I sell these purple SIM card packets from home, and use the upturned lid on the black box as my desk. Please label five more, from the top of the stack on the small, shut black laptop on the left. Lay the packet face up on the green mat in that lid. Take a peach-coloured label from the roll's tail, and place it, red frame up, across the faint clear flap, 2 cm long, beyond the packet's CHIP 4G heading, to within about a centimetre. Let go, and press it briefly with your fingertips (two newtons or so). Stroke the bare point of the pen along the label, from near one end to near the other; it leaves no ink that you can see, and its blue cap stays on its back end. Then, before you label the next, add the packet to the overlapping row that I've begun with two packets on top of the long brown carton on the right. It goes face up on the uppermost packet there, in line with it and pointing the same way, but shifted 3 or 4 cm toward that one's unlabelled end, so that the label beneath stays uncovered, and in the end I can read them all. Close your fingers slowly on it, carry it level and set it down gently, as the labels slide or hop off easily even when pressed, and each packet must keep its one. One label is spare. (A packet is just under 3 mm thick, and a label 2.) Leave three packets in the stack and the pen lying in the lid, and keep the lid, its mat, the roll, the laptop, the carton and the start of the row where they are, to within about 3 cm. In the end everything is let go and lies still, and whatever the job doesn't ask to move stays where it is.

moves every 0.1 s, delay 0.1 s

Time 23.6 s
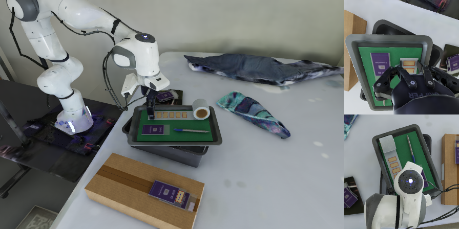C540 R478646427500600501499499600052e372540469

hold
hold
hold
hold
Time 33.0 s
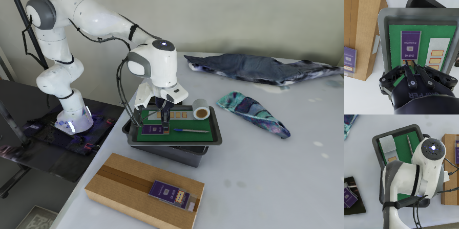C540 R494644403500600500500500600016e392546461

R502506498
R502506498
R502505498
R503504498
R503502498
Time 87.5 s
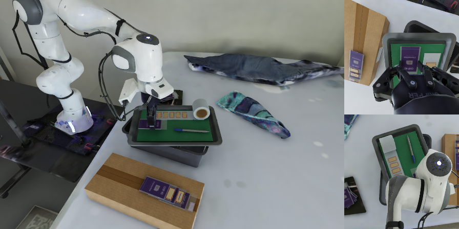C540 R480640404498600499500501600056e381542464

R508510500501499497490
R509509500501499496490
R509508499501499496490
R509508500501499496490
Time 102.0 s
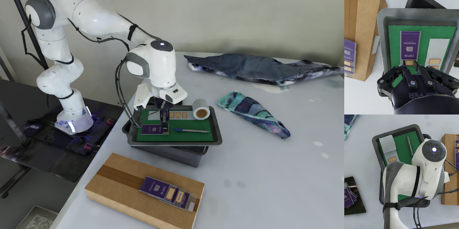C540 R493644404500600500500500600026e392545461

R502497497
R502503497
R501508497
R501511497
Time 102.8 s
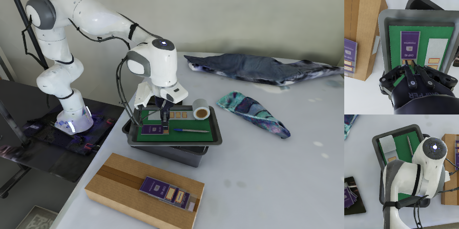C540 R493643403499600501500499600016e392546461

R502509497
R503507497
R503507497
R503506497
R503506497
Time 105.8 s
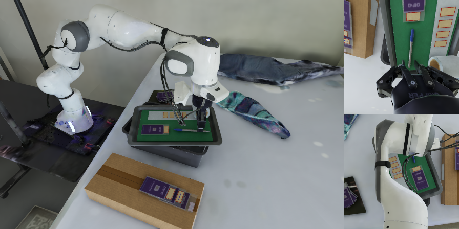C540 R528640399501600498507502600035e419564453

R504501506502501502500
R503498507
R503496506
R503495506
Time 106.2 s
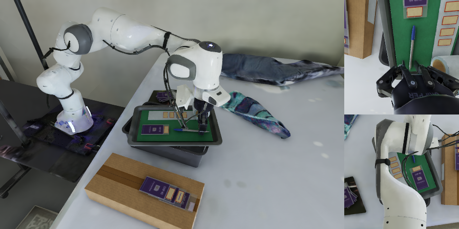C540 R530644399500600498507502600035e421567453

R503495506
R503494506
R503494506
R503494506
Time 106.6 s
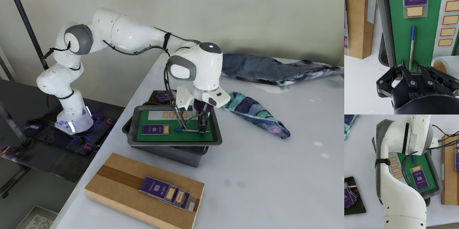C540 R530645399500600498507502600035e421567453

R503494506
R503494506
R501496505
R500498504
R500501502
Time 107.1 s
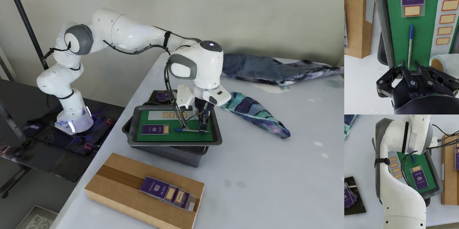C540 R530643400500600500508500600035e421567453

R500504501
R500506500
R499507500
R499506499
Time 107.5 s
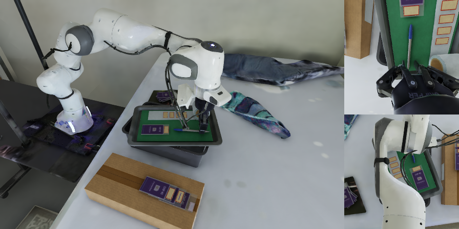C540 R530644401499600500508500600035e422568453

R500506499
R500506499
R500505499
R500505499
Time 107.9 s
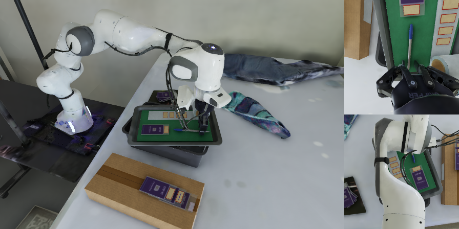C540 R530646401499600500508500600035e422568453

R500504499
R501503499
R501502499
R501502499
R501502499
R501502499
R501502499
hold
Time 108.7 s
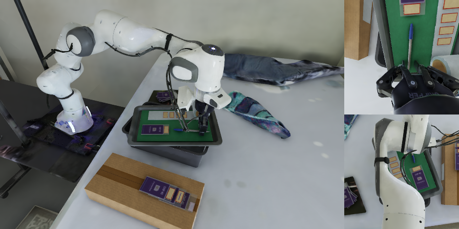C540 R530646401499600500508500600035e422568452

hold
R498502500
R497502501
R497501501
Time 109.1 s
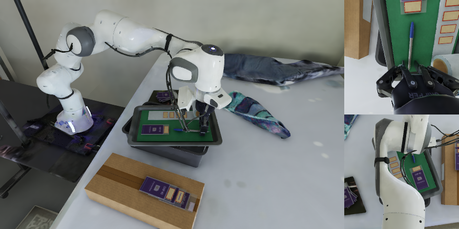C540 R531647400500600500508500600035e422568453

R497501501
R497501501
R497501501
R497501501
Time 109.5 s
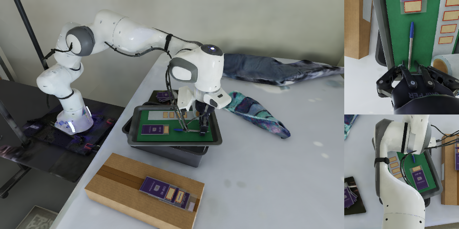C540 R531647400500600500508500600035e422568453

R497501501
R497501501
R497501501
R497501501
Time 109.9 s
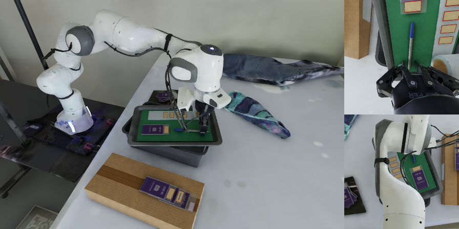C540 R531647400500600500508500600035e422568453

R497501500
R498501500
R498501500
R498501500
R498501500500500501466
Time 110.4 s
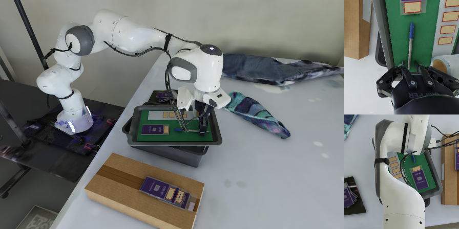C540 R531647400500600500508500600035e422568453

R498501500500500501466
R499501500500500501468
R500501502501500501478
R500502503501500501488
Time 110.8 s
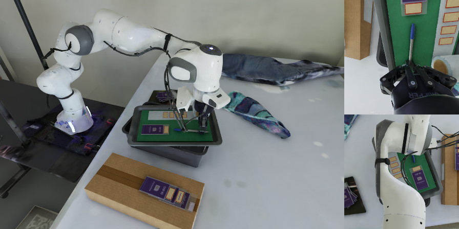C540 R530646400500600499509501600010e421567453

R500501503501500501493
R500497503501500500493
R500492503501500500493
R500484503
R501476503
R491471503501500505493
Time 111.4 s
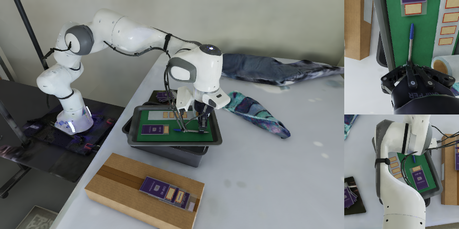C540 R530646400500600500509500600007e421567453

R482467501501500509493
R472465498501500515493
R465465494500500518493
R472471490498500516493
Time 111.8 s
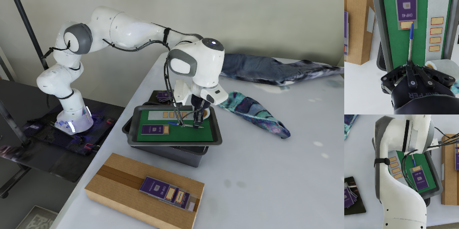C540 R522640403490599504509497600007e421567453

R472477487497499518493
R470482486497499521493
R466487485498499524493
R466490484498499524493
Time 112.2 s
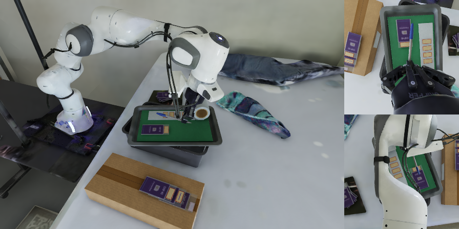C540 R510634404470595507510496599007e423570452

R464493483498498523493
R461494483498498522493
R468493484498498517493
R468491485498498515493
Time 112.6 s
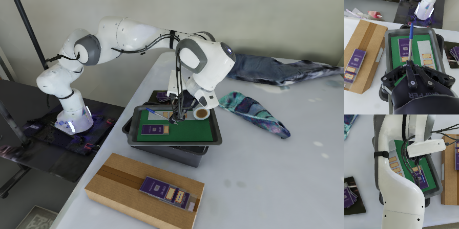C540 R497635403448585508511497599007e428578449

R469489487498498513493
R473488488498498511493
R482494490498498507493
R490500492498498504493
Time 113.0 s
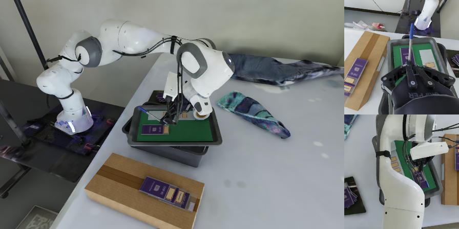C540 R489635401438578509511498599007e429579449

R494502493497498503493
R497501492497497501493
R499499491496497500493
R500497491496497499493
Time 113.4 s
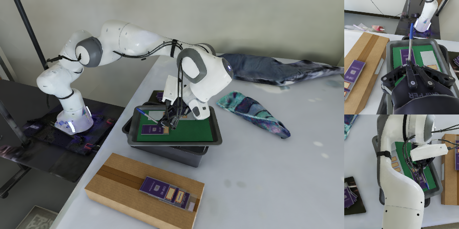C540 R487638402436576509511497599007e429579449

R500495491496498499493
R500493491496498499493
R500492490496498499493
R501492490496498499493
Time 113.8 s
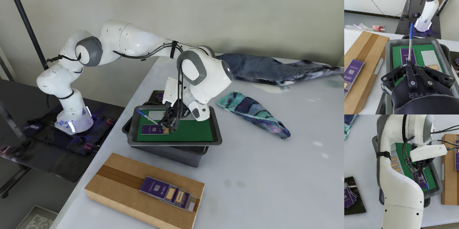C540 R487640402435576509510497599007e429579449

R501491490496498499493
R501491490496498499493
R502492490496498499493
R502492490496498499493
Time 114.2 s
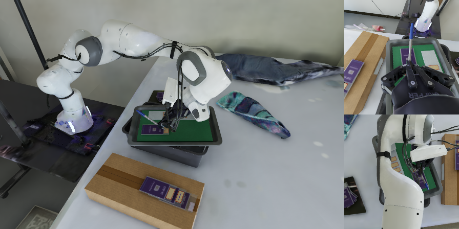C540 R487640401435576509510497599007e429579449

R502493492497498499493
R501494494
R501497494
R501499494
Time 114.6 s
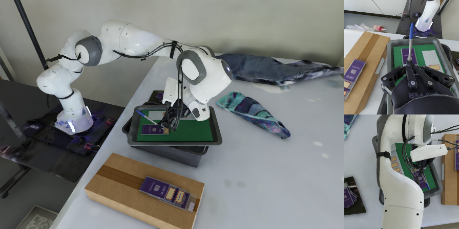C540 R487639401435576508510498599007e429578450

R501500494
R501500494
R501500494
R501501494
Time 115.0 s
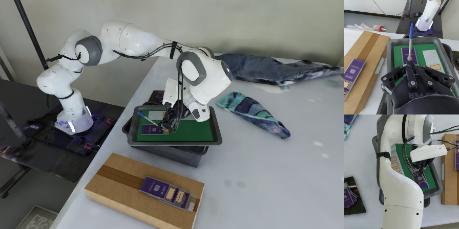C540 R487640401436576508510498600007e429578450

R501502494
R501503494
R501503494
R501503494
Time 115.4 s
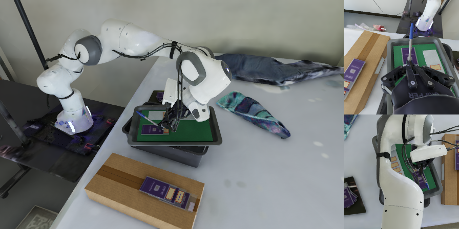C540 R487640401436576507509498600007e428578450

R501503494
R501503494
R501503494
R501503494
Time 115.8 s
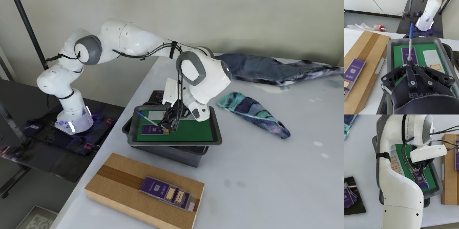C540 R487640401436576507509499600007e428577450

R501503494
R501503494
R501500496
R500496499
R500493499
R500491499
R500490498
R500488497
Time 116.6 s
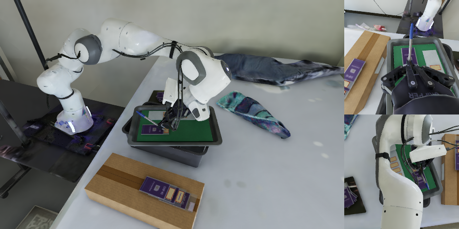C540 R487640401436576507509499600007e428577450

R499490495
R499492493
R499494494
R499495494
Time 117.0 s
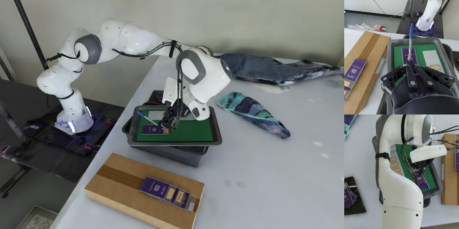C540 R487640401436576506509499600007e428577450

R499495495
R500495495
R500495495
R501494495
R501494495
R501495496
R501495497
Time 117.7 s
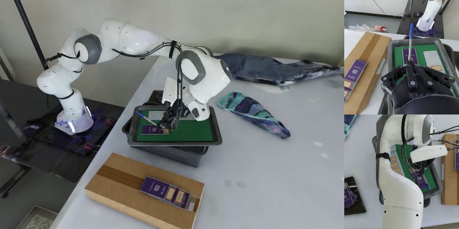C540 R486640400435576506509500600007e428577450

R502496498
R502498498
hold
hold
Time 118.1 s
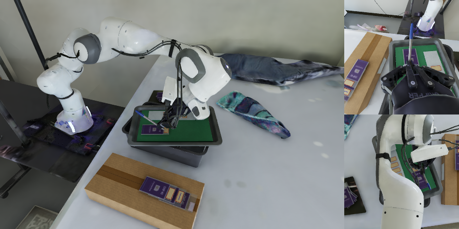C540 R486638399436577505508500600007e428576450

hold
hold
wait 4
R500502501
R500503501
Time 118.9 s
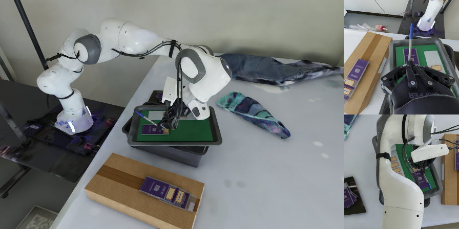C540 R487639399436577505508500600007e428577450

R499503501
R500504502
R500504501
R500504501
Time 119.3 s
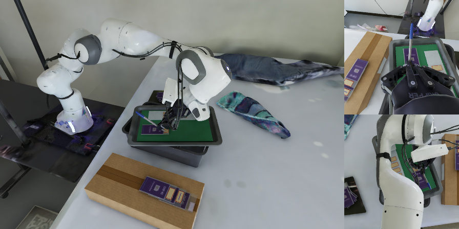C540 R486640399436576505508500600007e428577450

R500504501
R500504501
R500503501
R500502501
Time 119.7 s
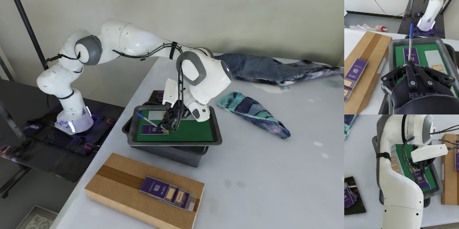C540 R486640399435576505508500600007e429578450

R500502501
R500502501
R500502501
R500502501
R500502501
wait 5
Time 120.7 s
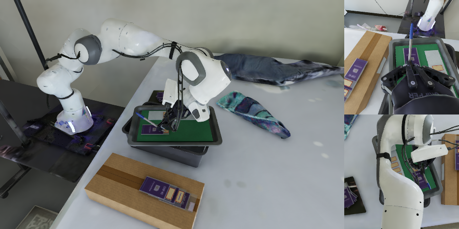C540 R486640399436576505508500600007e428577450

hold
hold
hold
R500501504
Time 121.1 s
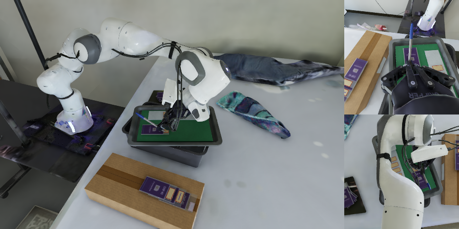C540 R486640399436577505508500600007e428576450

R500501508
R500501511
R500501514
R500501516
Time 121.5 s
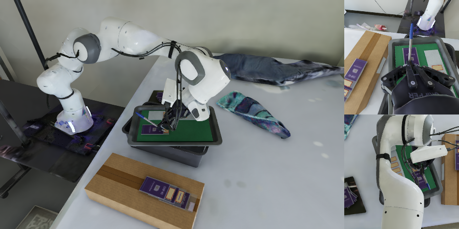C540 R487641400436577505509500600007e427576451

R499501517
R499500517
R499500517
R499500517
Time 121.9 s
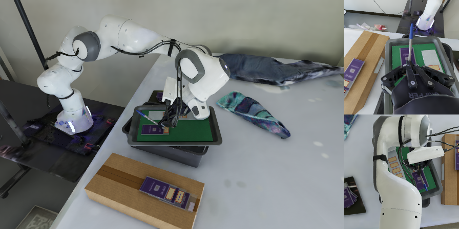C540 R487641403436577505508501600007e427574452

R499501517
R499500516
R498500516
R498500513
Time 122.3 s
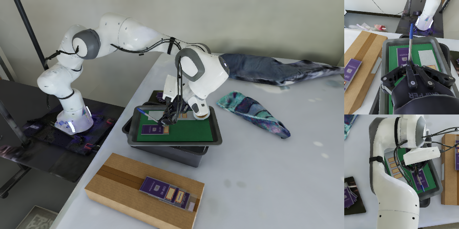C540 R487641407436577504508501600007e426572454

R499500510
R499500507
R499500503
R499500500
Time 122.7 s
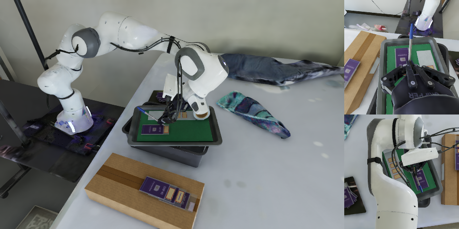C540 R487641408436577504508501600007e425571454

R499500498
R499500497
R499500497
R499500497
R499500497
R499500497
R499500497
R500500498
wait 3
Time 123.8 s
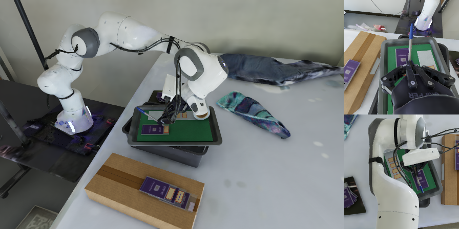C540 R486641408436577505509501600007e425571454

hold
hold
hold
hold
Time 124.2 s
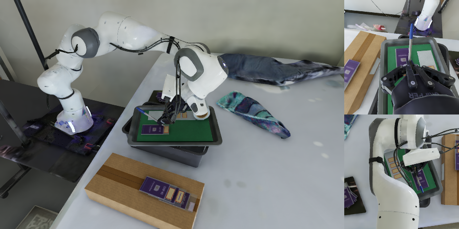C540 R486641407436577506509500600007e425572454

hold
hold
hold
hold
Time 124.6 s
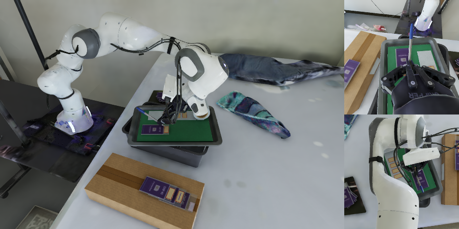C540 R486641407436576506509500600007e426572454

hold
R501496500
R500491501
R500483501
R500475501
R510474500499500495493
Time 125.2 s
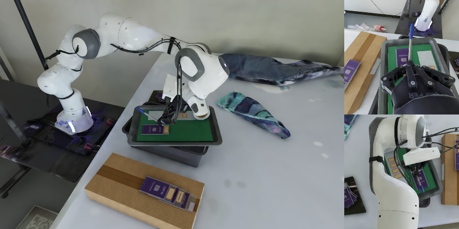C540 R486640407436576506509500600007e426572454

R521477498499500490493
R534481497499500484493
R543485494498500480493
R537488493498500482493
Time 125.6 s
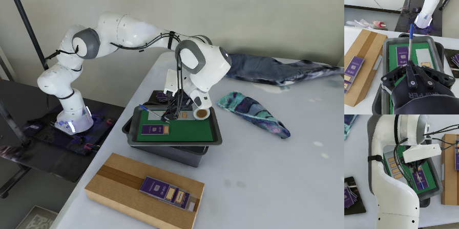C540 R492635407443582505508500600007e426573453

R538490493498501480493
R541491493498501478493
R545491494498501475493
R545490496498502473493
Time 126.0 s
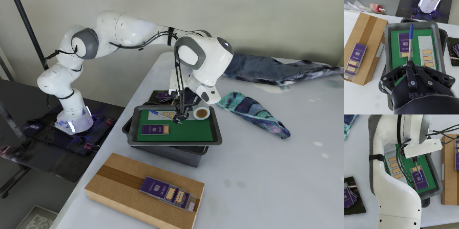C540 R505635403459591502507501600007e425572453

R544494498499502474493
R542497500500502476493
R534499503500502480493
R532502504500502482493
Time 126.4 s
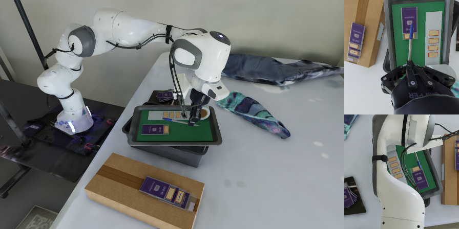C540 R520636400483598500507501600007e424570453

R530502505500502485493
R524500506501502487493
R515502507501502491493
R507505507501502494493
